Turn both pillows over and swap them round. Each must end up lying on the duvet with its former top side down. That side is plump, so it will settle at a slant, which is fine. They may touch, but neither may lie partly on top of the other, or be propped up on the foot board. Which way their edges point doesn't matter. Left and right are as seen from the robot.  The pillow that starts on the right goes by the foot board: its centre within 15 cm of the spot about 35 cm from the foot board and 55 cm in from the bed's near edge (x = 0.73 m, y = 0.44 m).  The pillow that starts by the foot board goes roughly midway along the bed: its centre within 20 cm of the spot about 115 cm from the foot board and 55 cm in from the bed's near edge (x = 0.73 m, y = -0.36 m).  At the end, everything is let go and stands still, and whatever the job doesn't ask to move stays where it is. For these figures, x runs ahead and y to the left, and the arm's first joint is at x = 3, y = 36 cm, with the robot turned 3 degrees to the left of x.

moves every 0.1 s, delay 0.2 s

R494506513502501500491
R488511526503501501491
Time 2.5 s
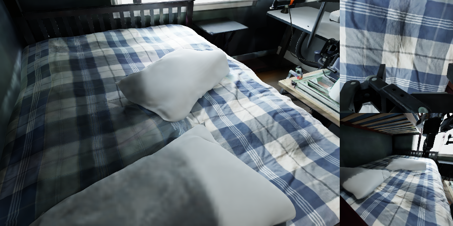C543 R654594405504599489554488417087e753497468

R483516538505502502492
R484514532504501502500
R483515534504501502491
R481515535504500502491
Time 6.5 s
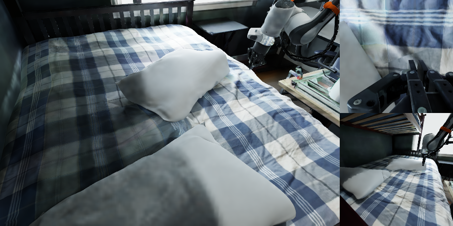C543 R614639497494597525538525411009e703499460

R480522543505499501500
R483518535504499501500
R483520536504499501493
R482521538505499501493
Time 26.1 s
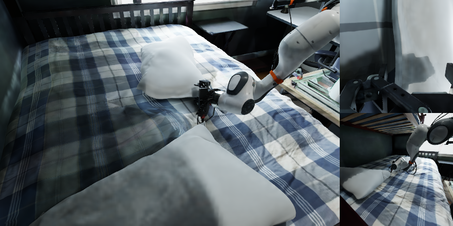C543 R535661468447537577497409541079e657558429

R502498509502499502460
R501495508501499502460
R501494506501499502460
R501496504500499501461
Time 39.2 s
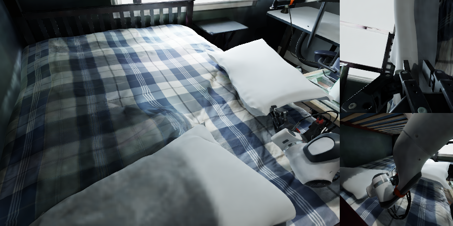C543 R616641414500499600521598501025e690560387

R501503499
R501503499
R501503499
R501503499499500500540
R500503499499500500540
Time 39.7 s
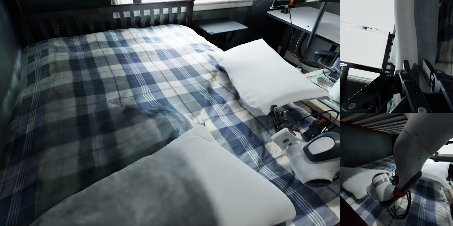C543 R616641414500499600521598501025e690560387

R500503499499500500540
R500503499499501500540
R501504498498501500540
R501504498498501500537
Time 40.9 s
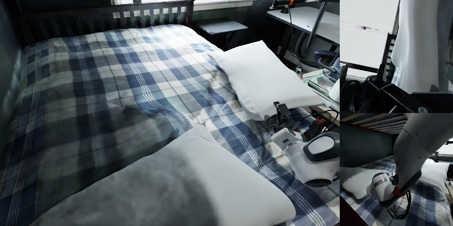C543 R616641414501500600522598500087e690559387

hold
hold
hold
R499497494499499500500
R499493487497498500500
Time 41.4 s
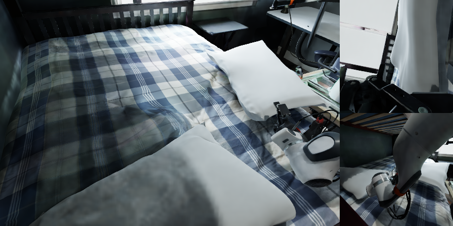C543 R616642413501501600522598499087e690559387

R499483484492497500500
R500474484487495499500
R499463486483492498500
R500456491480489497500
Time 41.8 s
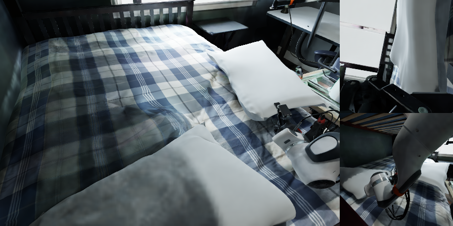C543 R616640411500504600521598496087e691557387

R499451497480485495500
R499450501481482494500
R499452504484478493500
R499455505486475493500
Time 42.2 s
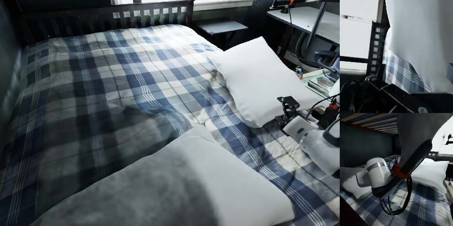C543 R612629405492521598520596481087e695541392

R499458504487473493500
R499460503488472492500
R504473505491479493500
R507486506495485494500
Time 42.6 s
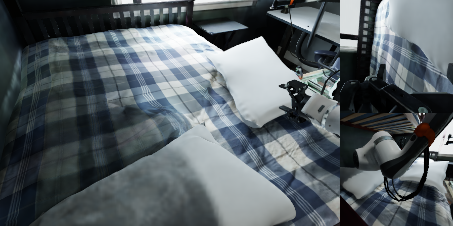C543 R608614403473534590527593473087e702521402

R508498506498490495500
R506504504500492495500
R504506502501493496500
R503504501501494496500
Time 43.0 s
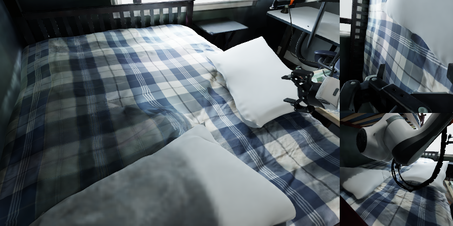C543 R608608404465540585532590470087e706511412

R503501502500495497500
R502499502500497498500
R501497502
R500497502
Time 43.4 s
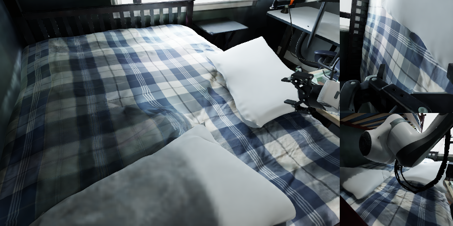C543 R609610404462540583536589473087e707510412

R499498501
hold
hold
R499502499
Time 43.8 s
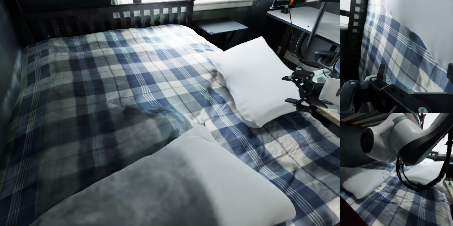C543 R610609405462541583537589473087e708509414

R499502499
R499502499
R499502499
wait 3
R498506488499493501500
R498510476497485501500
R499512467496478501500
R503513464495475502500
R506512464494475502500
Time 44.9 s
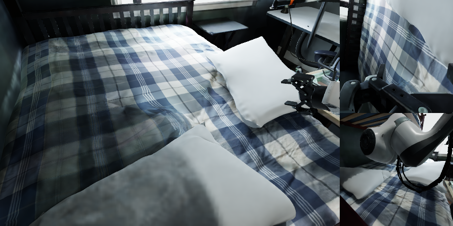C543 R608611400454542578539589475087e708509413

R508510465493475501500
R508508466493475501500
R508507467493475501500
R508507467493475501500
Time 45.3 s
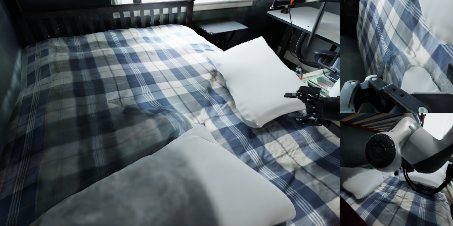C543 R607617388434543562544589484087e711508414

R508508466493475501500
R507508466493475500500
R507508465493475500500
R506507465493475500500
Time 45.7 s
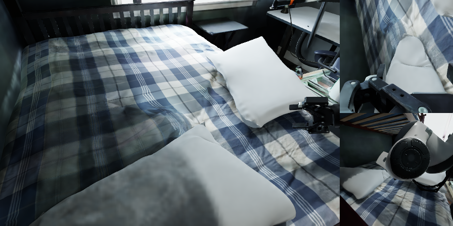C543 R607621376420545539546588493087e712506416

R505507466492475500500
R503508467492476500500
R502509468493476500500
R499514466493477501500
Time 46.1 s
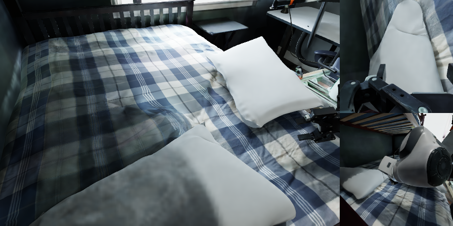C543 R609625363412546512547588502087e712506417

R496520464494477501500
R493528463495479502500
R490534461495480502500
R489531465495485501500
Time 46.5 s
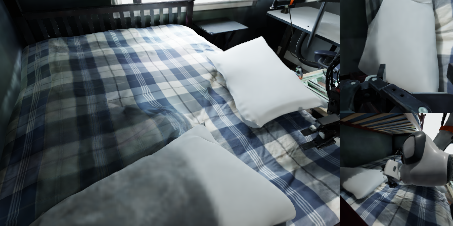C543 R609629354412544486543590510087e710507415

R488533465496486501500
R487532465496487502500
R486531466496487502500
R487522473495491502500
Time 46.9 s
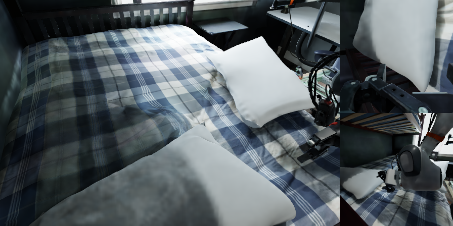C543 R608639344415542468538591518087e706514408

R488519476495493502500
R490515477495494502500
R491513478495494502500
R491511480495494502500
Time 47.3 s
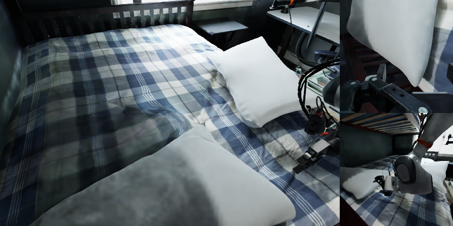C543 R606646339418541460535591521087e702520403

R492510483495495501500
R492508485495496501500
R493507486496497501500
R493506486496497501500
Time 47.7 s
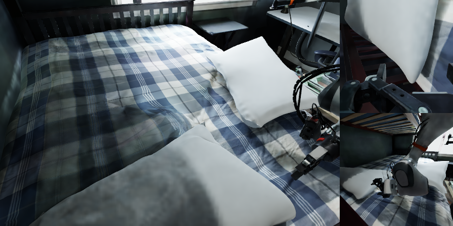C543 R605649335420539454532592522087e700523401

R494506486495497501500
R494504487495498500500
R494503490495499500500
R495500492496500500500
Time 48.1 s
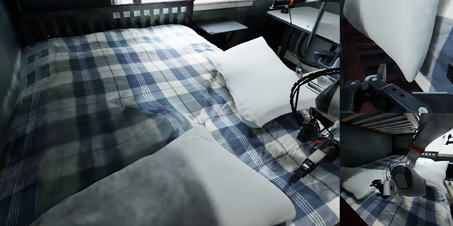C543 R604652333421538451530592523087e699526399

R495499493496500500500
R496498493496500500500
R496498493496500500500
R496499495496500500500
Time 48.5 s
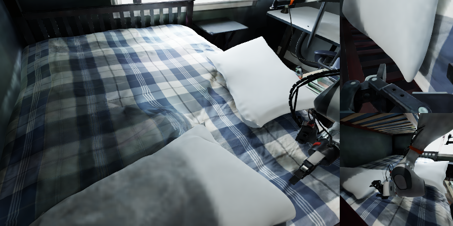C543 R604652332422538451530593523087e698527399

R497500497
hold
hold
hold
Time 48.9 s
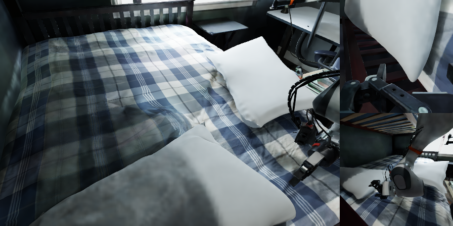C543 R603652331422536450530593520087e697527399

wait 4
R494504496
R488509492500501501500
R482515489
R478520487500501501500
R475522487499502501500
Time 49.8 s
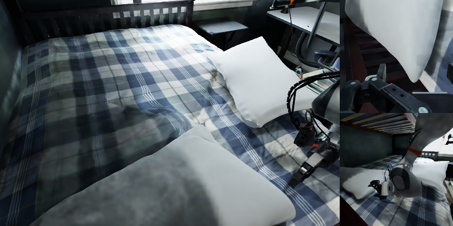C543 R601652329421535449530594519087e696529399

R475522486
R475519485
R475517485500502500500e491530488
R475514485e493528489
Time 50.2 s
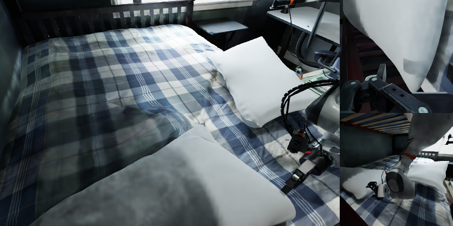C543 R595657326421533449528594518087e692536396

R475512485
R475509485
R475509486
R476509488
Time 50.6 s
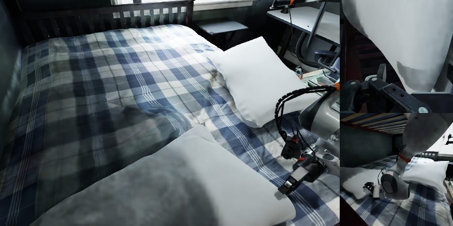C543 R589659321420532449527595517087e690542394

R478510490
R481510492
R487510495
R489510496e501517493
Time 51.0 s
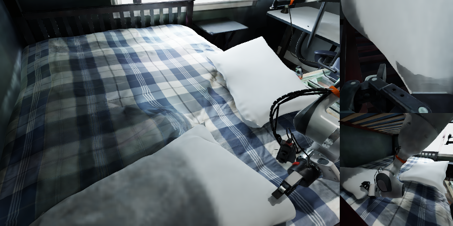C543 R582659317420531449527595516087e687547393

R490510496e502517492
R491510496
R491510495
R492510494
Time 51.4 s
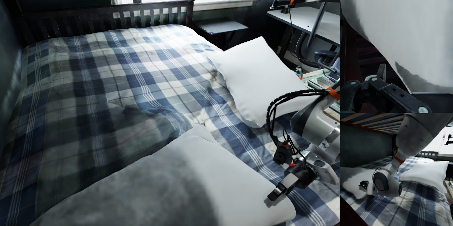C543 R579659316420532449527595516087e686550393

R494510495
R496509497501501499460
R497509498501501499460
R497508498501501499460
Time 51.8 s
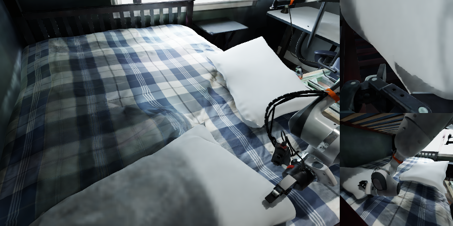C543 R577660315420532449527595517086e686552392

R497506498501501499460
R497506499501501499460
R498507500501501499460
R499507501501501499460
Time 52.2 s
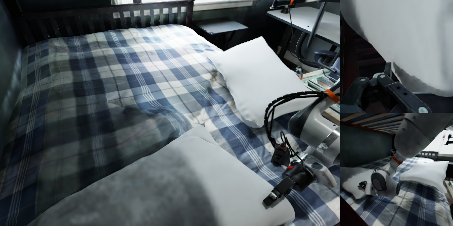C543 R577660314420532449527595517072e686553392

R500507501501501499460
R500507502
R500507502
R501507502
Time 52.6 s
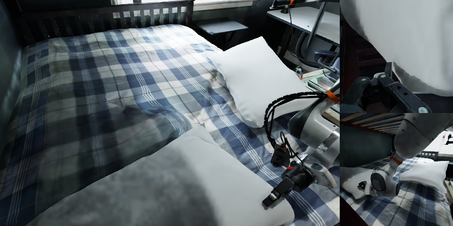C543 R576660314420531449527595516071e686553391

R501507502
R501507502
R501507502
R501507502
R501507502
R501507502
R501507502
R501507502
R501507502
R501507502
R501507502
R501507502
R501507503
R501507503
R503494506498502498490
R506480509495504497490
R508467513492505496490
R510455517489506495490
R513445521487507495490
R516440524486508494490
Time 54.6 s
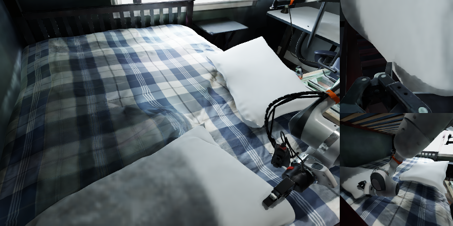C543 R576658313419530449527595513070e686552392

R519436527485508494490
R521434529484508493460
R523430532481509492460
R525427533479509492460
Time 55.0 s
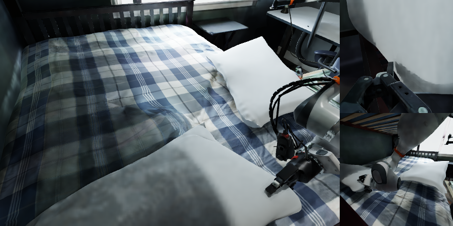C543 R575642317417526450532595497065e689540396

R525423535477510491460
R526421537475510491460
R525440530481508493460
R525441530481508494460
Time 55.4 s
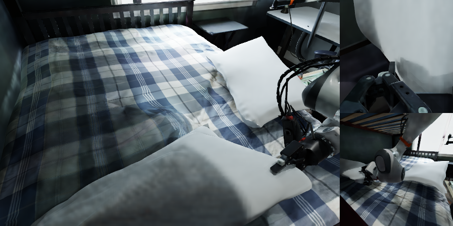C543 R576626322415523452536591478061e692528402

R524439530480509494460
R522435533477510494460
R522430536474511494460
R521430538474512494490
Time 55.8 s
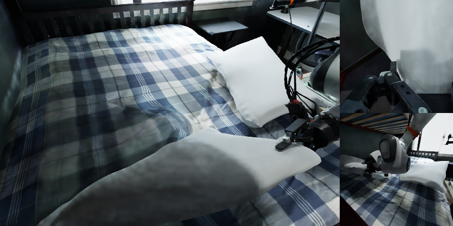C543 R578611329412520456539583459058e696518410

R521431539474513495490
R520434539474514496490
R519437539475514497460
R518440540476516498460
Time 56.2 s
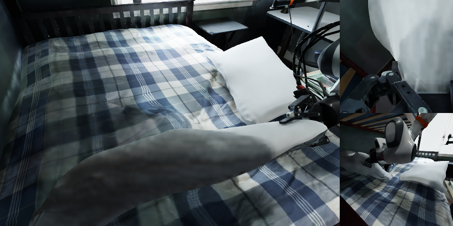C543 R578594337409516463537567436054e701509419

R517443541477517499460
R516446542479519501490
R515448543480520502490
R514451544483521503490
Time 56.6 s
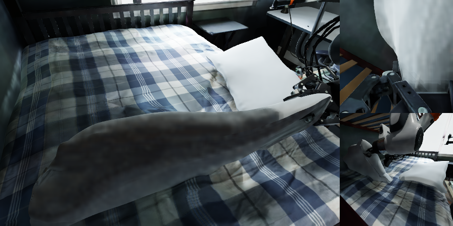C543 R579581345404513474529548417053e707503426

R514453545485521503490
R514456545487523503490
R515459546489524503490
R516464543493523503490
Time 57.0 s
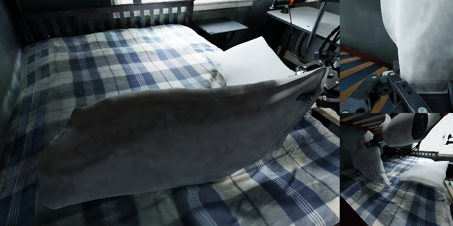C543 R579571354401511492511528405052e710500431

R516470540497521503490
R515473536500519502490
R513477530503514502490
R511478527504513501490
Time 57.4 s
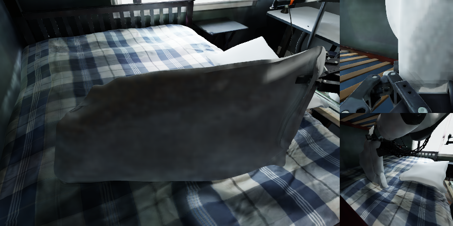C543 R581565361401511511491514401051e713499432

R510478526505512501490
R510478526505513501490
R510478526505513501490
R510479526505513500490
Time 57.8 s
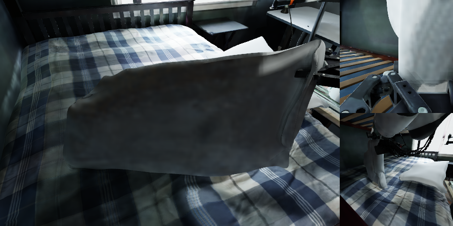C543 R582564365403512520481510402051e713499432

R509481523506512500490
R508483520507509500490
R508485517507507500490
R507486515507505501490
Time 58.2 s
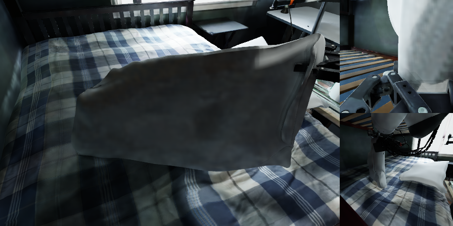C543 R582561368405513528472508404051e714499432

R507487514507505501490
R507487514508504501490
R507488512507504500490
R506490510505503500490
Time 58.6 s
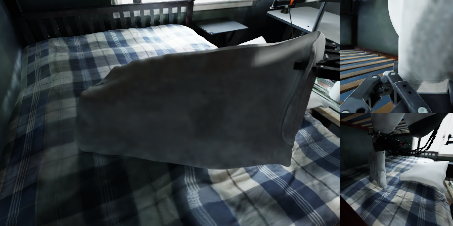C543 R583561369406513531470509405051e714499432

R505492508503501500490
R503494505
R503497503
R502499502
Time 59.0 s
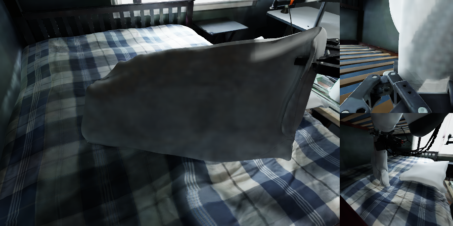C543 R584558372407511535467514407051e714499432

hold
hold
R500501498
R499501497
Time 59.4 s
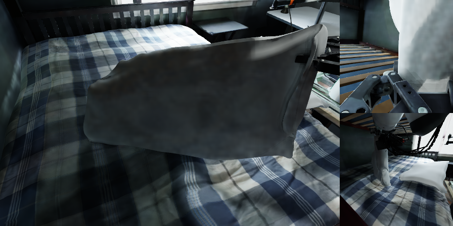C543 R584558373407511535467514407051e715498433

R499501497
R499501497
R499501497
R499501497
R499500497
R499500497
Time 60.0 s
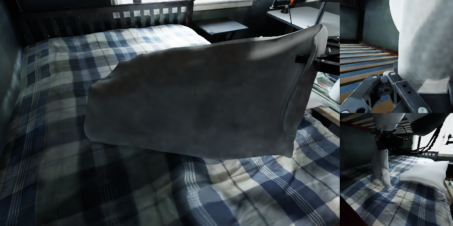C543 R585558373407511535467515407051e715498433

R501497504497507500490
R503493512496515500490
R505490518495522499490
R506490521497527499490
R506492520499528498490
R505494518500528497490
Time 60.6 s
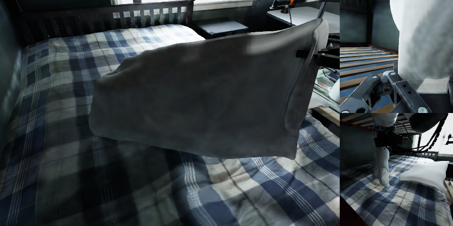C543 R586555376411512543458509410051e715499432

R505496517501528496490
R505496516502528496490
R506497514502528495490
R507499513502527494490
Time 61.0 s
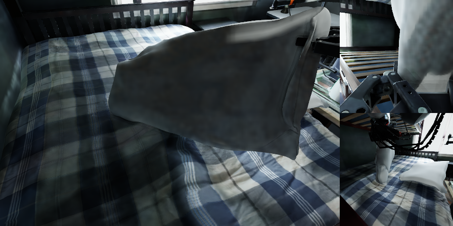C543 R588550382423515562438505422051e713501427

R508499511501527494490
R507499510501527494490
R506500510501527494490
R504502509501527494490
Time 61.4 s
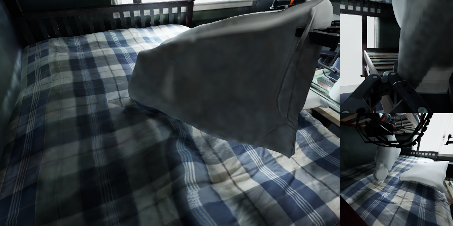C543 R590547386439517577422504438051e709505420

R499508511501525495490
R495513512501523496490
R490521517501520498490
R486528522501517499490
